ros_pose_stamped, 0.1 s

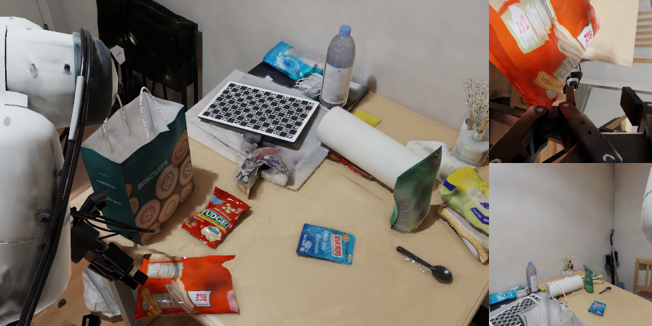R 260 168 92, 26 -79 -55, 6 -55 83, 51. Camera -8 -330 971, 54 44 -72, 64 -77 0
pose: {position: {x: 0.2602, y: 0.1678, z: 0.0916}, orientation: {x: 0.875, y: 0.088, z: 0.103, w: 0.465}}
gripper: {position: 0.0506}

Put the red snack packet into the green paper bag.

pose: {position: {x: 0.2628, y: 0.1745, z: 0.0900}, orientation: {x: 0.872, y: 0.101, z: 0.090, w: 0.470}}
gripper: {position: 0.0514}
